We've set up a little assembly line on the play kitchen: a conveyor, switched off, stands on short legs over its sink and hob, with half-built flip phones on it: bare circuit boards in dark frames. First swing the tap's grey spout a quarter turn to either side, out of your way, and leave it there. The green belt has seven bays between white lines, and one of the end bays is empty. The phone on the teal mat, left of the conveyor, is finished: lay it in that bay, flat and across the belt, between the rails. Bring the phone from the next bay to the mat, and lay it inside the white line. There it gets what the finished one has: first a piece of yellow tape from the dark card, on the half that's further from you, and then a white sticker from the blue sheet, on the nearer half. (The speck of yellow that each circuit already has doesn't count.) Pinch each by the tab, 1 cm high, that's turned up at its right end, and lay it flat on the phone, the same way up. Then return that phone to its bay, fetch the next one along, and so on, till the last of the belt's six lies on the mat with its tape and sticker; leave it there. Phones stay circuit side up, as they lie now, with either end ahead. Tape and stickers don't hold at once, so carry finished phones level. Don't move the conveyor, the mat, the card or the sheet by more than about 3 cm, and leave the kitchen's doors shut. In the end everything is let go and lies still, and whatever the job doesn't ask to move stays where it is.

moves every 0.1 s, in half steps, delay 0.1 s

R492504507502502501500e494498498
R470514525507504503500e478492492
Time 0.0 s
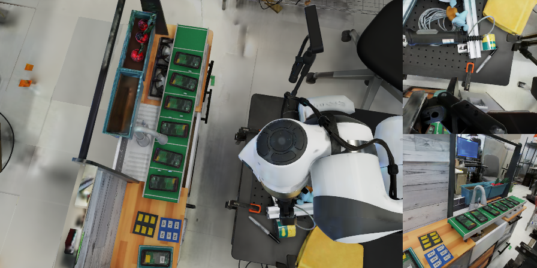C576 R549693260526595484498484401089e650615275

R438532552516510505500e451482484
R400554586527516508500e416474477
R369576618534520509500e378466474
R345594642539520508500e343466482
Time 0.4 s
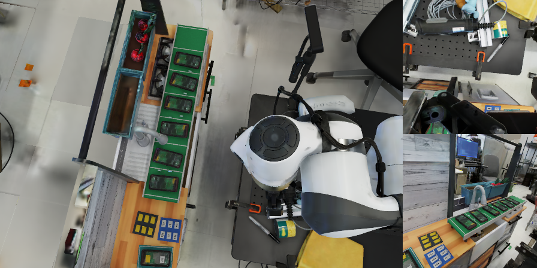C576 R540697268520597490494491401089e645613273

R330608661539516508500e313470497
R320622671535514510500e294482520
R318636672530510514500e285498548
R368600620519506508500e340506546
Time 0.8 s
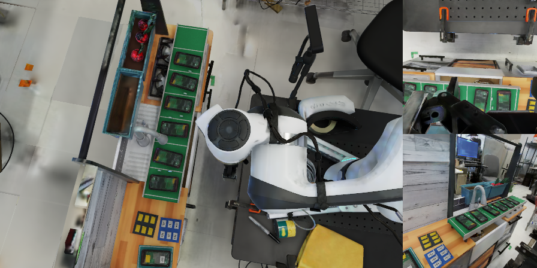C576 R517714293512599509486511402089e623610272

R373608611512502510500e346520564
R370616608509500517500e355536581
R362634615506498525500e358550604
R368650610497498529500e363568629
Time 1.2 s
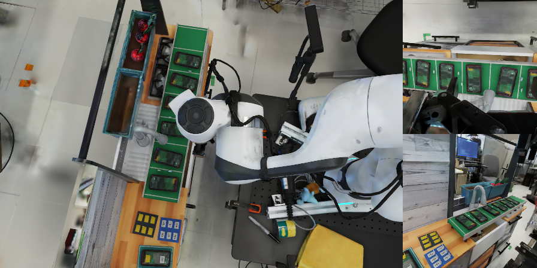C576 R499732311505598517485518403089e600612282

R375652592488498531500e380580647
R384638571481500533500e404588649
R396616550479500532500e428588637
R408588532481502531500e452582618
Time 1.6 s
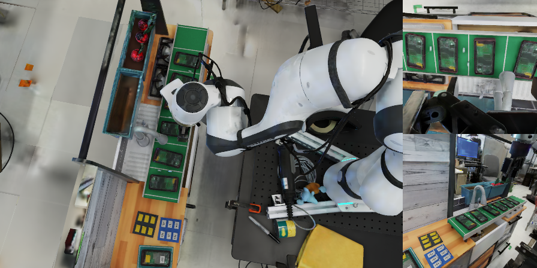C576 R484755326489599513485511402089e584622300

R425558517483502527500e470566592
R444530509488504521500e486546563
R462508503494504513500e494526536
R474496500497502507500
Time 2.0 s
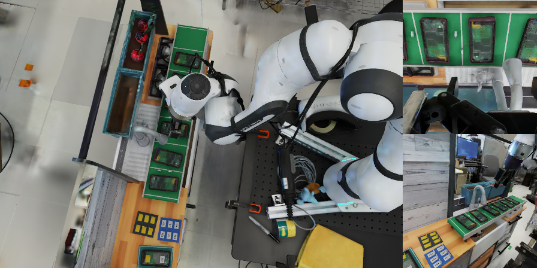C576 R475766329477597505484501401089e579631313

R481490498
R484490500
R489492501
R490494502
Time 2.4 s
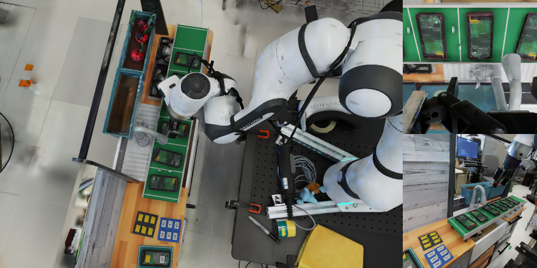C576 R474766329476597504484500401089e579632315

R493496502
R494500501
R497502500
hold
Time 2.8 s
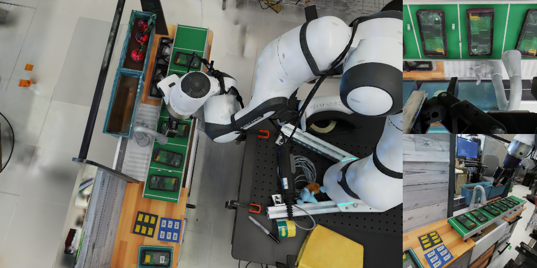C576 R473765329475597504484500401089e579632316

hold
hold
hold
hold
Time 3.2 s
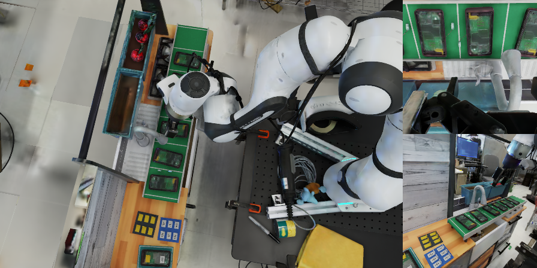C576 R472765329474597504484499401089e579633316

R500502503500500500492
R498506506502500501492
R493516512502500501470
R489526520502500504477
R484544526501500506460
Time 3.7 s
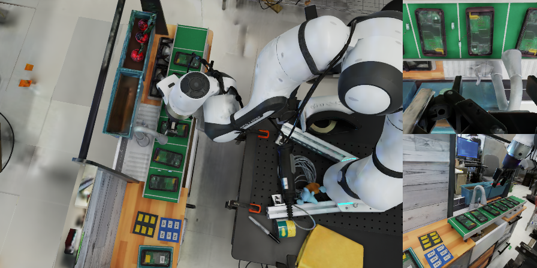C576 R472766330474597504484500401071e578634317

R478556531501500508463
R474570526501500508460
R474578520502500507463
R474584510502500507472
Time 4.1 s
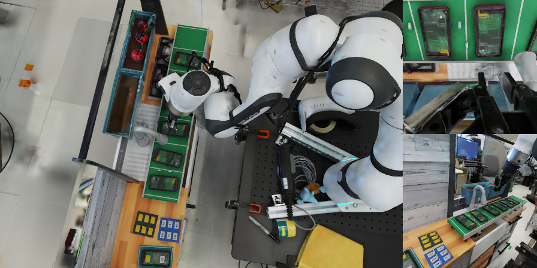C576 R471773334472596504483499401022e575639320

R476586504502500504484
R478580490502500504495
R478572483
R475554467
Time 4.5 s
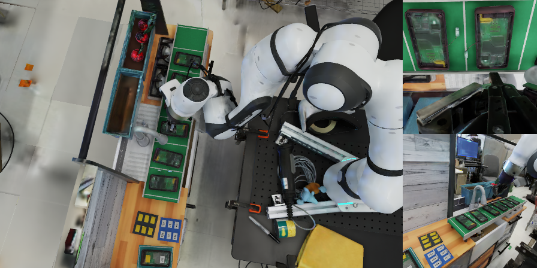C576 R470786334471596504483498401000e569647322

R474540456
R472520442
R473508432
R469498427506498502500
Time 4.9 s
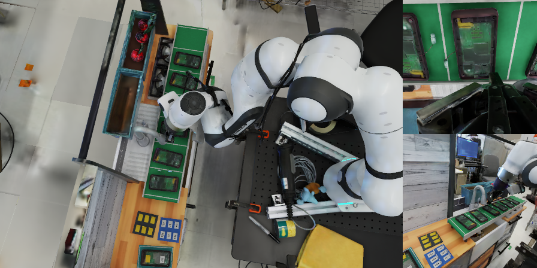C576 R467794325471596503483498402000e562652318

R468494425505498504500
R461490428
R457488432
R447490442
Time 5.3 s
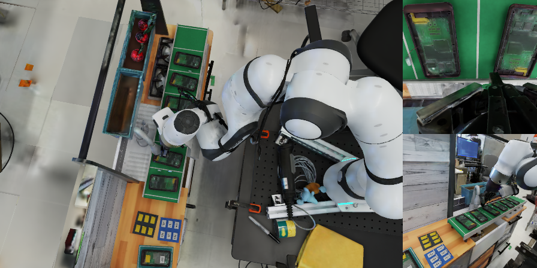C576 R462794312471596503483498401000e557652310

R439492448
R430496459
R425500466
R428500471
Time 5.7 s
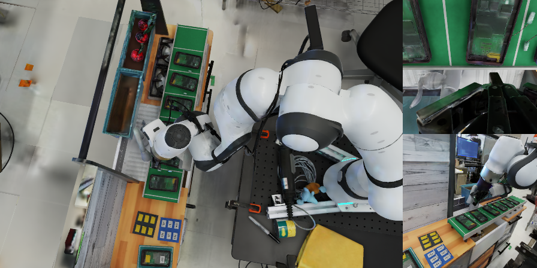C576 R455793303470595504484499401000e553654305

R435502476
R448502484
R462502490
R475500496
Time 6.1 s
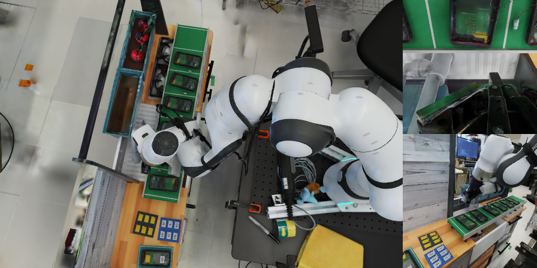C576 R446793300469595505484499401000e551658303

R485500496
R490498497
R493496497
R494496495
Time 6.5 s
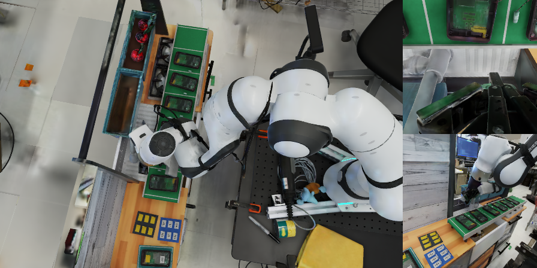C576 R445794300469595505483499401000e550659303

R495496496
R495496496
R497496500
R499498504
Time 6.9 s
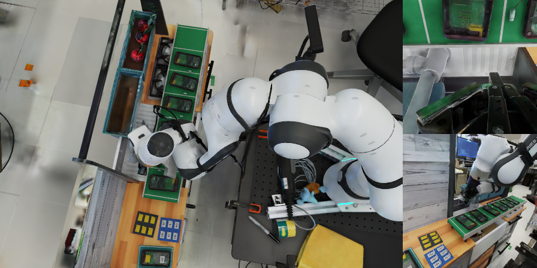C576 R444794299469595504483499401000e549659303

R501500506
R502500507
R502498504
hold
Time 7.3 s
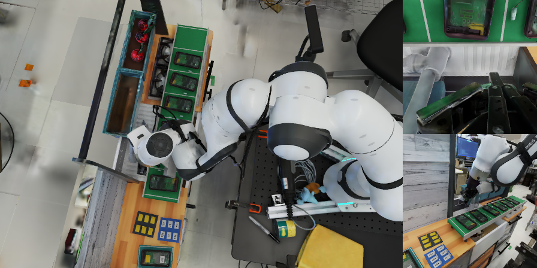C576 R444794299470595505484500401000e549659302

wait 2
R511496496
R520496491
R541494474500500500514
R559492458
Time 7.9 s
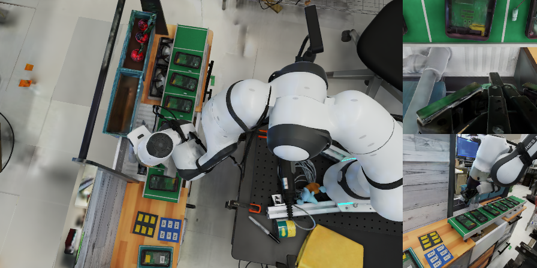C576 R444794299470595505484500401001e549659301

R577488426498500499515
R589482402500498497500
R582480371501496496521
R575482352499494494519
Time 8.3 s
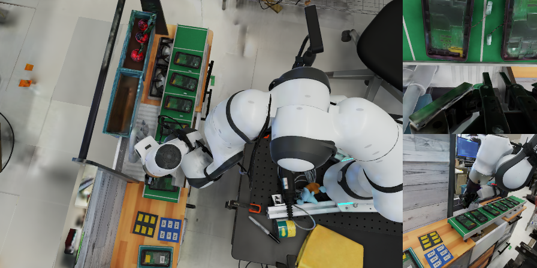C576 R451795288471596504486500401017e549655295

R563484338499494494540
R553488332499492494527
R543498340501492496540
R537506348502494494528
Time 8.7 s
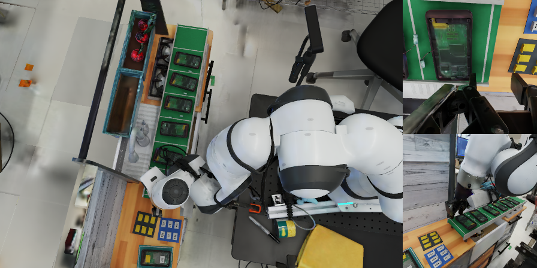C576 R458794262473596501491499400053e549651282

R528518359504496495526
R517530367502498497514
R498548375501500498511
R484566382
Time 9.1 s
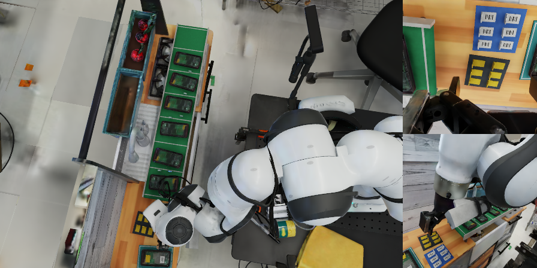C576 R463795238476597501495500400085e548651271

R475582393
R470588399
R469584411
R468576421
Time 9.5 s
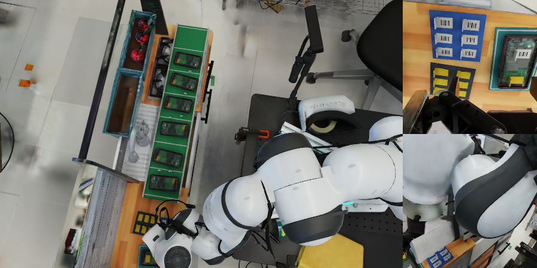C576 R461804221477597501496500400086e545660261

R473560440
R477548456
R483534471
R487524482
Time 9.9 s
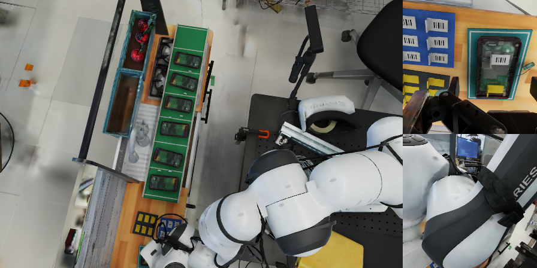C576 R459812211476597501497500400086e543670256

R492518491
R495514496
R498512499
R500510497
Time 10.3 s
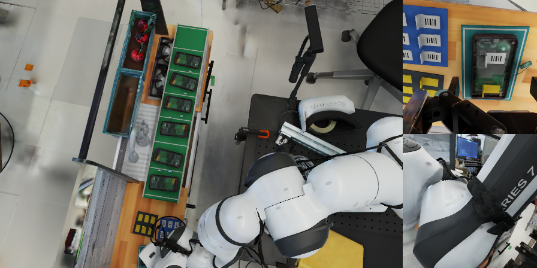C576 R457813210476597501497500400086e543673255

R500510497
R500510497
R501508496
R501504496
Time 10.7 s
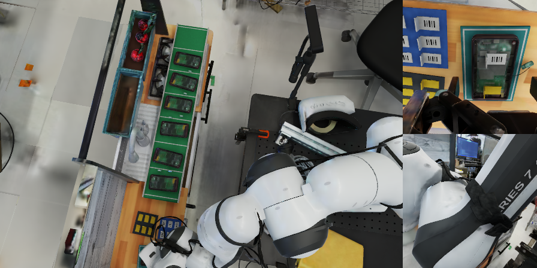C576 R457814210476597502494500400086e543673255

hold
hold
hold
R500498503
